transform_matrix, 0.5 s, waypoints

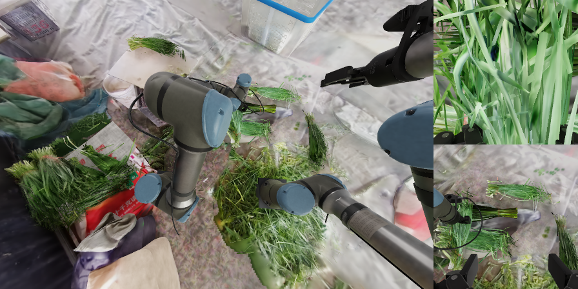R 376 -350 616, 47 2 -88, 4 -100 0, 88. L 537 -82 138, -1 0 -100, 6 -100 0, 65. Camera 51 9 946, 28 4 -96, 7 -100 -2
right matrix: 0.882 0.038 0.469 0.376 0.035 -0.999 0.016 -0.350 0.469 0.002 -0.883 0.616; gripper: 0.088
left matrix: 0.998 0.056 -0.007 0.537 0.057 -0.998 0.004 -0.082 -0.007 -0.004 -1.000 0.138; gripper: 0.065

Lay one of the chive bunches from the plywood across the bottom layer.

left matrix: 0.998 0.057 -0.006 0.538 0.057 -0.998 0.004 -0.083 -0.006 -0.005 -1.000 0.127; gripper: 0.026
